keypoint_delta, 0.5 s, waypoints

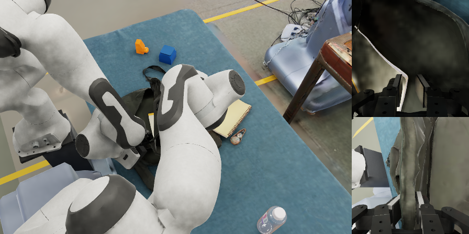R -37 831 560, -59 77 25, 81 58 12, 13. L -97 1014 536, 55 73 41, -59 68 -43, 19. Camera 1048, 0 84 54, 100 0 0

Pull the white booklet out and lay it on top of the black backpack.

R499500500511508501490493498 L513497503501501499501500498
